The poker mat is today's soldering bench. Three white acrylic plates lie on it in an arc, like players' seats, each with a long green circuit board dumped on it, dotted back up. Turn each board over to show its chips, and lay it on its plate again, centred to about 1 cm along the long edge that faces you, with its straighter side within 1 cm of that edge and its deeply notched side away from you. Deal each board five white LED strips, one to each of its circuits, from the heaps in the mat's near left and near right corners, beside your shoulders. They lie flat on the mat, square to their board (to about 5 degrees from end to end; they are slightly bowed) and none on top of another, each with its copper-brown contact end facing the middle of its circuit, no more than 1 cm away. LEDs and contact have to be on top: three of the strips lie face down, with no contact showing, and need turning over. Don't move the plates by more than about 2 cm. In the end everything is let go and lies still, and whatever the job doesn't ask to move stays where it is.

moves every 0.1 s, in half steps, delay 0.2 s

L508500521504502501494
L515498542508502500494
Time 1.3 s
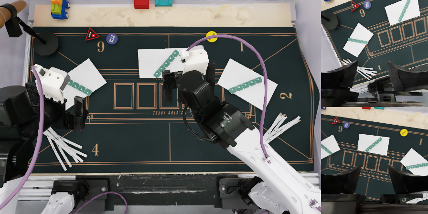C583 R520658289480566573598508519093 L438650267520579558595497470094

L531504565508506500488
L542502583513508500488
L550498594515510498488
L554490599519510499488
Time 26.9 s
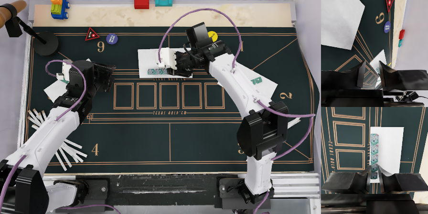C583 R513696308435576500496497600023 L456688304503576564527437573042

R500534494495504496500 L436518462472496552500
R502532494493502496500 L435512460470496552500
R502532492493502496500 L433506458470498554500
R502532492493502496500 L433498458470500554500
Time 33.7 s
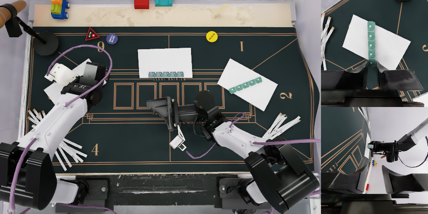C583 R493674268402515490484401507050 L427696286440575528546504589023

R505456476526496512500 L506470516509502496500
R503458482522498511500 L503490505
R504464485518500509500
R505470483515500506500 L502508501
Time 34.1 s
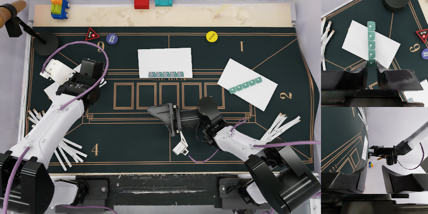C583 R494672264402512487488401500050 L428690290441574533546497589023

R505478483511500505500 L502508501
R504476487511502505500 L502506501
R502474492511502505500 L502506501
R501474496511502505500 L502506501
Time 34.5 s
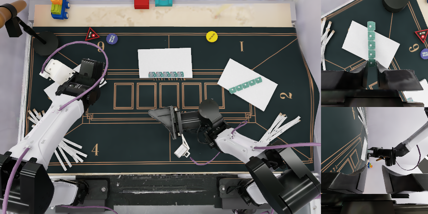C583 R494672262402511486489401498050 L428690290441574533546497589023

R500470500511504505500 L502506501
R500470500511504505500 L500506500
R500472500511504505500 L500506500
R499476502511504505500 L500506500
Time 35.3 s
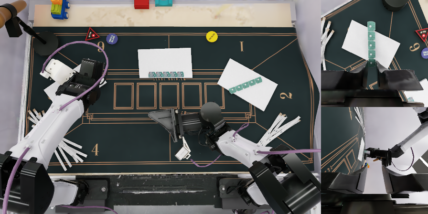C583 R494668260401509486492401493050 L428690290441574533547498588023

hold
hold
hold
L504502495494506498500
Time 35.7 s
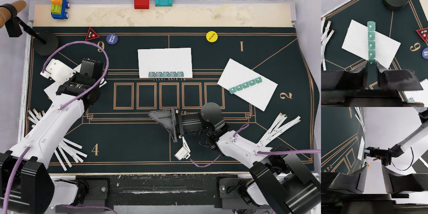C583 R494668261401509487492401492050 L428690290441574533547498588023

L508504488487514496500
L515500477477526493500
L518496468471536492500
L519490462468542489500
L521480458468546489500
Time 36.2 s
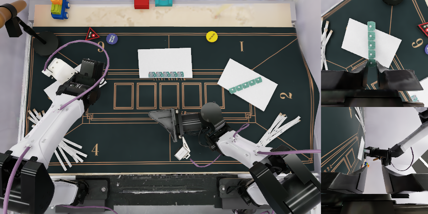C583 R494668261401509487492401492050 L430691289445577532553502585023

L519472458470548487500
L514468458471548485500
L512468458473548486500
L510468457475550486500
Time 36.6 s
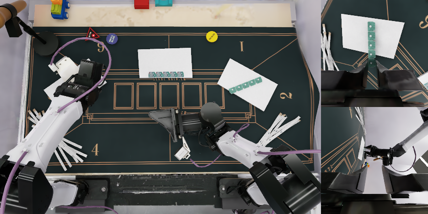C583 R494668261401510487491401493050 L433692285454584530568511573023

L514466460477550485500
L516466461480552484500
L516466461482552484500
L515468463482552484500
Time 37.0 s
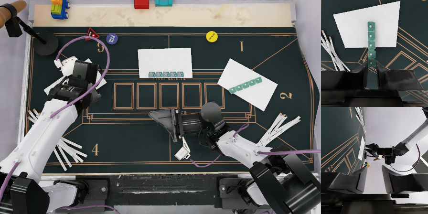C583 R494668261401510487491401493050 L435689280467590528583514553023

L515468463484554483500
L515468463487554482500
L515466465489554482500
L516466465491554481500
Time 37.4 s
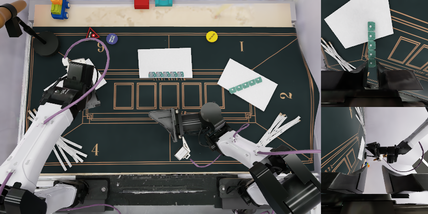C583 R494668261401510487491401493050 L438686275481595525596512527023

L518468466493556481500
L518470468495556480500
L518470468497556480500
L518472468498556479500
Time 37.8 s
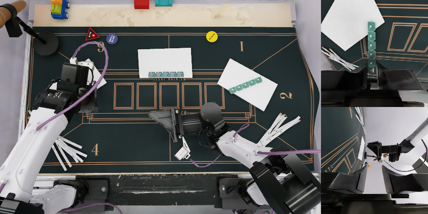C583 R494668261401510487491401493050 L440683272495597524600505501023

L520476466500556479500
L521478464500556479500
L523478465502556478500
L521480463504556478500
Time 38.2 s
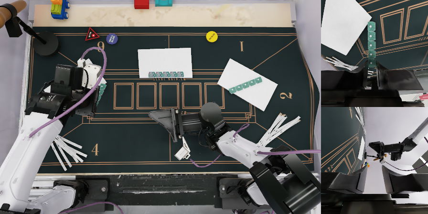C583 R494668261401510487491401493050 L443680270508597523597498475023

L524484461505556476500
L524488459505556476500
L527490458507556475500
L527492458507554475500
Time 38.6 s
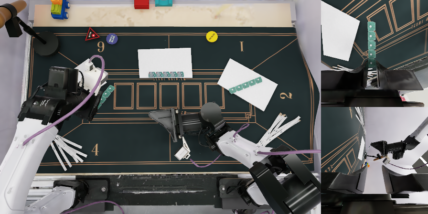C583 R494668261401510487491401493050 L445677268522595523587492451023

L528490460510554474500
L530488463512554474500
L532488463514554473500
L534490462516554473500
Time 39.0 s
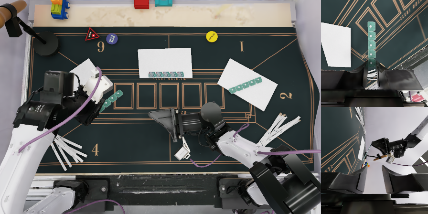C583 R494668261401510487491401493050 L448675266535592521571489431023

L535488460517552472500
L536486463519552470500
L536484463521550471500
L538484463522550469500
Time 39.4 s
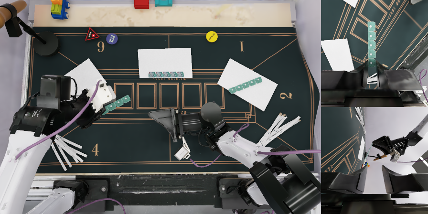C583 R494668261401510487491401493050 L452673264547586519551491415023

L530488467516536475500
L532488468516534473500
L533488466518536474500
L533486466519538472500
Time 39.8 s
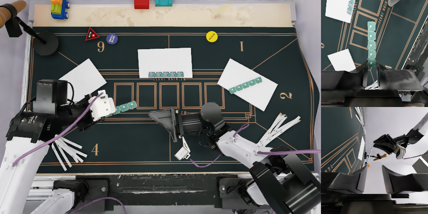C583 R494668261401510487491401493050 L455671263557580517532497405023

L532482468521536471500
L526488468514526475500
L520494466508518479500
L517494472503510484500
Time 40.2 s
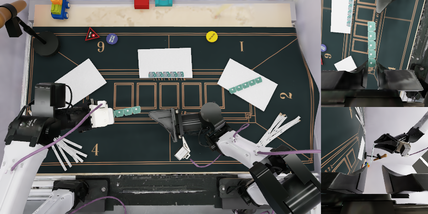C583 R494668261401510487491401493050 L458670261565574515516506402023

L514496475498506487500
L511498476496504486500
L511498476496502486500
L511498476495502488500
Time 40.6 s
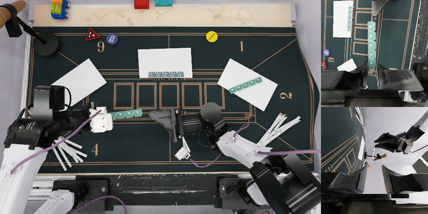C583 R494668261401510487491401493050 L459669260568572515511509401023

L509498482496502493500
L507496492497502495500
L503500497
hold
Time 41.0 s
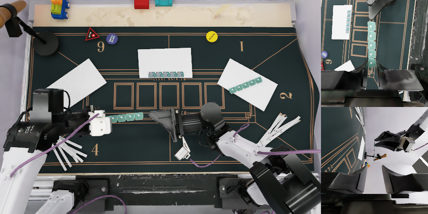C583 R494668261401510487491401493050 L460669258571569513511508401023

hold
L498504501
L498504501
L498504501
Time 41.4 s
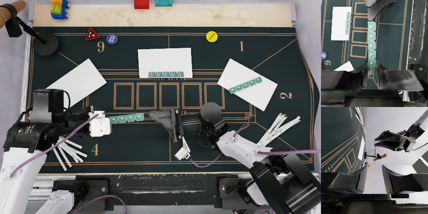C583 R494668261401510487491401493050 L460669257572568512510507401023

L498504501
L498504501
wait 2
R493500504500502500500
R486498506500506500500
R472500504
R463500506
R462500508
R465500513
R469504514
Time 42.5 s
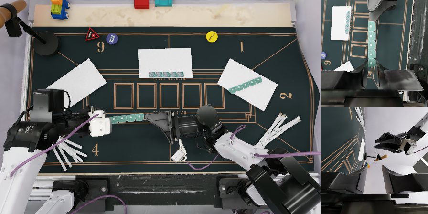C583 R491668259401510487490401492050 L460669257572568512510507401023

R471508512
R473506513
R475504514
R478504510499500502500
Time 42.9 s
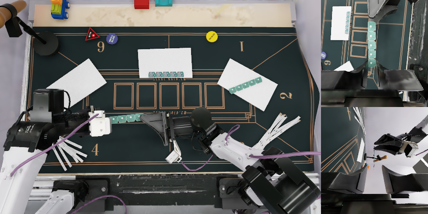C583 R487668258401511488490401492050 L460669257572568512510507401023

R479504508
R481504507499498502494
R485504510499500502494
R488502511499500502488
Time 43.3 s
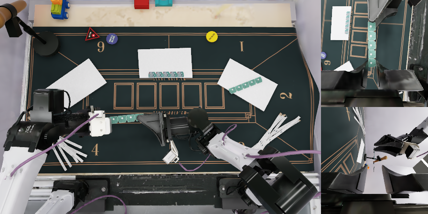C583 R485669258401511488490401492050 L460669257572568512510507401023

R490502512499500502488
R490502512498500501488
R490504512498500501488
R493502510499500502488
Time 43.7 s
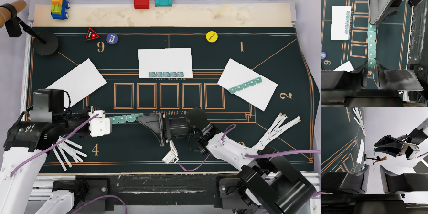C583 R485669258401510487490401492035 L460669257572568512511507401023

R496502505499500502488
R499500502500500500488
R499498502500502500489
R499498502500502500491
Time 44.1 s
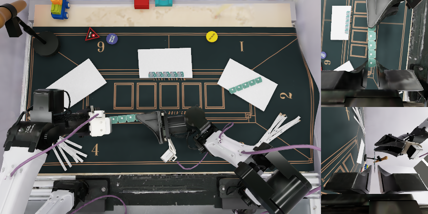C583 R484669259401510487491401493018 L460669257572568512511507401023

R501498502500500500494
R500498500500500500495
hold
hold
